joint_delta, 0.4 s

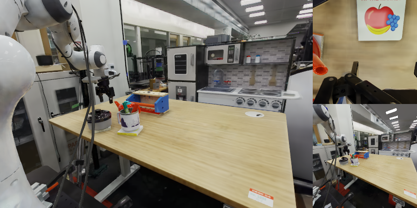R joints 41 46 -10 -80 8 126 28, 608 408 82, 0 0 -100, -1 100 0, 88. Camera -20 -415 348, 79 55 -29, 55 -83 -6

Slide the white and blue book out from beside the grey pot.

R495537507506503532494466
